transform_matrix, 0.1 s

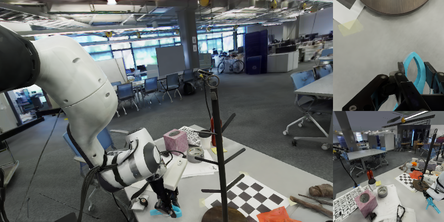R 531 6 58, 16 -23 -96, -85 -52 -2, 33. Camera 319 -423 609, 47 82 -31, 83 -54 -16
matrix: 0.495 -0.854 0.162 0.531 -0.822 -0.520 -0.230 0.006 0.280 -0.019 -0.960 0.058; gripper: 0.033

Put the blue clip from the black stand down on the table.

matrix: 0.504 -0.854 0.131 0.523 -0.823 -0.521 -0.227 0.008 0.262 0.006 -0.965 0.032; gripper: 0.000
